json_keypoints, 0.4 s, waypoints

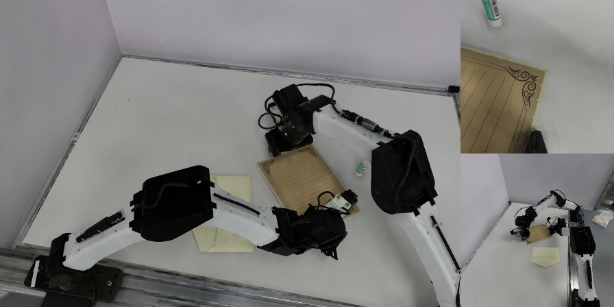R 456 -25 14, 31 20 -93, -54 84 -1, 69. L 235 -175 13, 59 -56 -59, -67 -74 4, 0. Camera -215 9 863, 59 10 -80, 16 -99 0
{"right": {"points": [417.9, -49.0, 125.7, 479.7, -62.7, 14.5, 431.4, 11.7, 13.9]}, "left": {"points": [164.7, -108.3, 83.9, 228.3, -182.6, 13.7, 241.7, -167.8, 13.0]}}

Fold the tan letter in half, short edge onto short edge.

{"right": {"points": [415.3, -50.5, 121.4, 474.3, -65.1, 9.0, 426.6, 8.3, 8.5]}, "left": {"points": [195.3, -79.1, 79.6, 259.0, -149.6, 5.6, 272.3, -134.7, 5.5]}}
